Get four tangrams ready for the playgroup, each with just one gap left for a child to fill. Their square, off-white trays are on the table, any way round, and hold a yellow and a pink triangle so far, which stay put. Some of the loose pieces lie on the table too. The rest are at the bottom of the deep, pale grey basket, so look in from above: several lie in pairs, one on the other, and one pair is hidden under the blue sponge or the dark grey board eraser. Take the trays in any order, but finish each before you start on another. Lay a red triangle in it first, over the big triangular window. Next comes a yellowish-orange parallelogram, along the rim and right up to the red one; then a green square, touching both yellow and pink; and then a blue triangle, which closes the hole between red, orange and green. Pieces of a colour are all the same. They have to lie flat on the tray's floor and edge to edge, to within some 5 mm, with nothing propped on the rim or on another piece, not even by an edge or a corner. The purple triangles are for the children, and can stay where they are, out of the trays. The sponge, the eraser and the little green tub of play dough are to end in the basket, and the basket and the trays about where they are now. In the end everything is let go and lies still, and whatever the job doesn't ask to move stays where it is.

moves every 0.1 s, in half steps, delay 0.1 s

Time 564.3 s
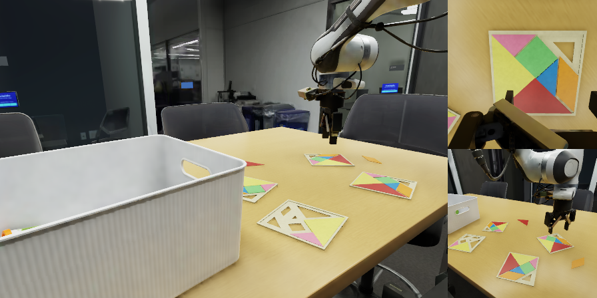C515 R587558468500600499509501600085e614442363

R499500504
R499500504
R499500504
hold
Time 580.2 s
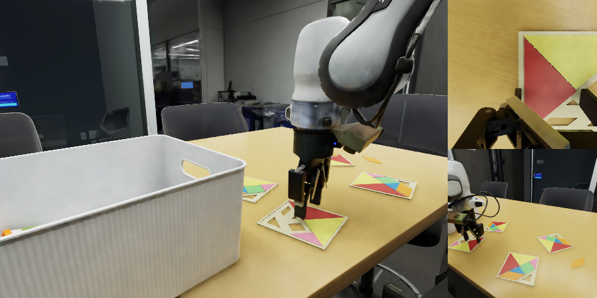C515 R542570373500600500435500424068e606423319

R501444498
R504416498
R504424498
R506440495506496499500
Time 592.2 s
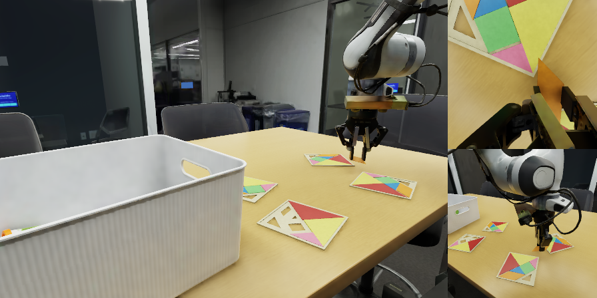C515 R596562436499600498404500528029e619428343

R430482447506514505490
R443484462505510504490
R440484460506512505490
R437484457506514505490
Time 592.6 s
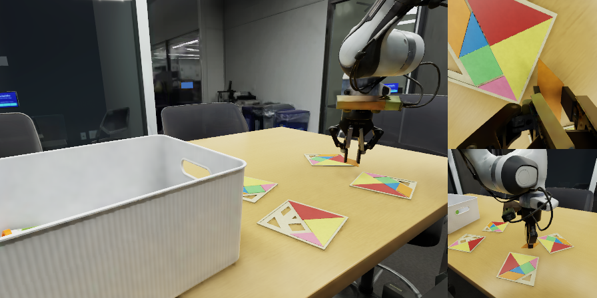C515 R588561428499600498406500533029e617426338

R427484450506514505490
R441486462506510505490
R437484460506512505490
R434486458506514505490
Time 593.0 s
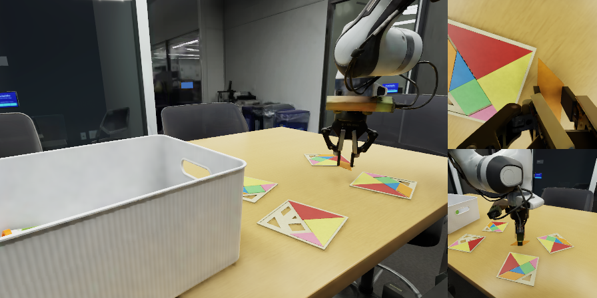C515 R580561420499600499408499539029e615424333

R427486450505514506490
R438486463505510506490
R437486460506512505490
R434488458508514506490
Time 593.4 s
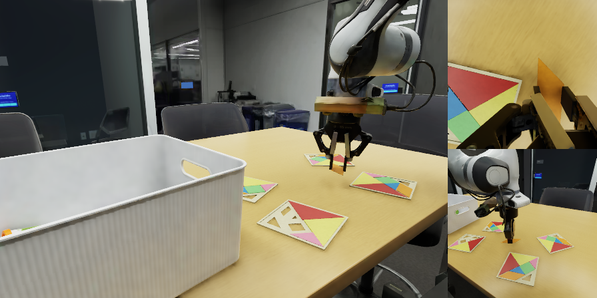C515 R572561412498600499410499544029e613423328

R425490450508514506490
R438488463505510506490
R435488460505512506490
R433488459505514506490
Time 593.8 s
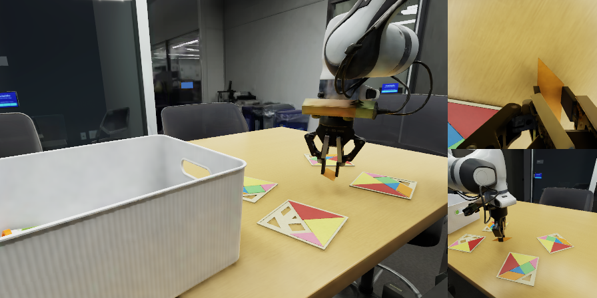C515 R564561404498600500413498549029e611423324

R422492451505514506490
R435492463505510506490
R432492461505512506490
R429494458505514506490
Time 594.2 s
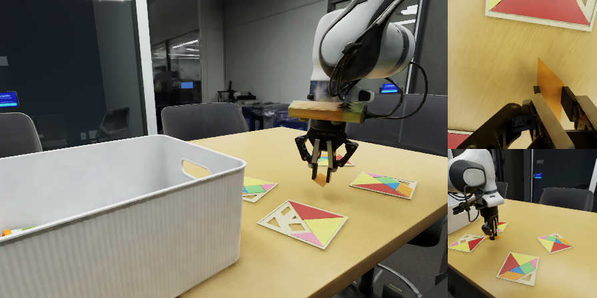C515 R556561397498600501415497553029e610422321

R420496450507514508490
R433494462505510506490
R433496459505510506490
R429498458505512506490
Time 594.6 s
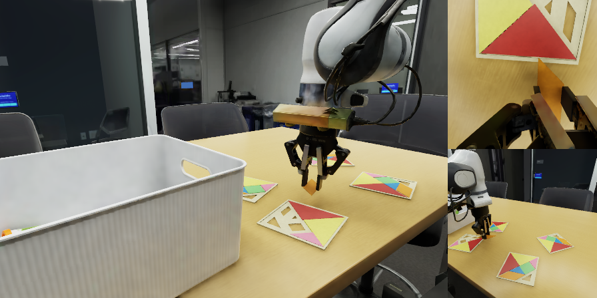C515 R547563388497600502419496559029e609422319

R422502454505514506490
R432502464505510506490
R437510470504506505490
R443518476502502507490
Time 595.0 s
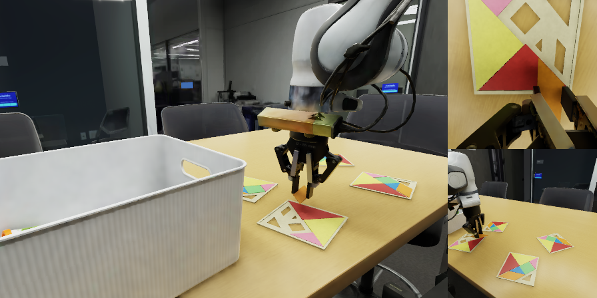C515 R541563381497600504423495563029e607422318

R443522479502500507490
R445524480500500507490
R446522485500500507490
R450518487500500507490
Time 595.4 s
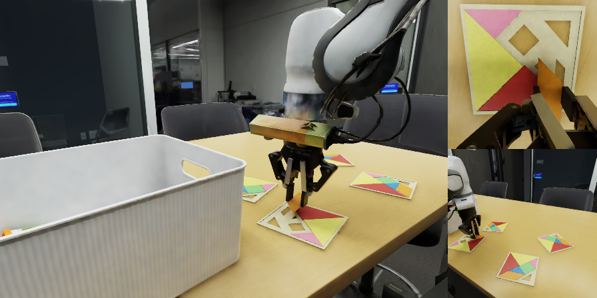C515 R536566377497600505424494564029e606423320

R452514491500500507490
R454510495500500507490
R459508501500498507490
R462506507498498506490
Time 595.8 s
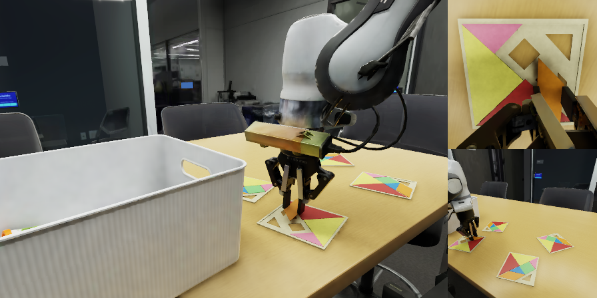C515 R534569374497600505424494564029e605423322

R469504511498498506490
R472502517498500506490
R472502517498500506490
R472502517498500506490
R472502517498500506490
R472502517498500506490
